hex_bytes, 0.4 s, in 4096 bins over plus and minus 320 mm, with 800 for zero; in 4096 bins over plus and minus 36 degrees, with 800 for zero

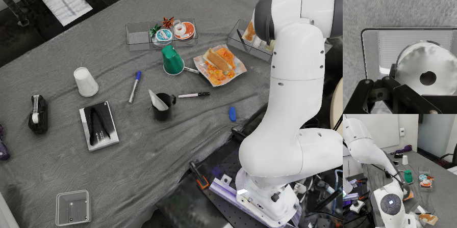R 514 1017 815, -3 100 -1, -53 -2 -85, 76. Camera 1055, -1 89 45, 100 1 0

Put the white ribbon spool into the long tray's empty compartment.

7FE8008008027FF7EF93A
